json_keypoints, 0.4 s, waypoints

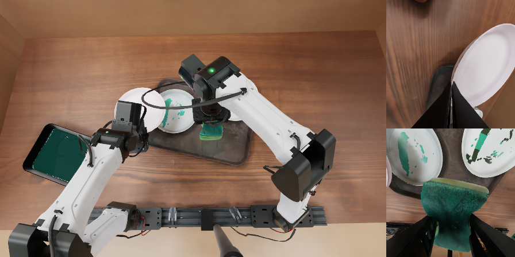R 294 -15 163, -2 -1 -100, 7 -100 1, 47. L 275 218 89, 36 2 -93, 93 8 36, 3. Camera 61 32 794, 31 1 -95, -2 -100 -1
{"right": {"points": [295.7, -13.5, 282.6, 291.4, 18.7, 162.4, 296.2, -47.9, 162.9]}, "left": {"points": [231.9, 215.2, 201.5, 285.3, 218.8, 93.5, 264.0, 217.0, 85.3]}}

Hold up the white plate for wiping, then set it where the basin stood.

{"right": {"points": [295.9, -13.6, 282.5, 292.1, 16.0, 162.3, 296.5, -45.2, 162.8]}, "left": {"points": [263.2, 281.5, 186.4, 308.8, 304.9, 77.5, 291.8, 297.0, 70.5]}}
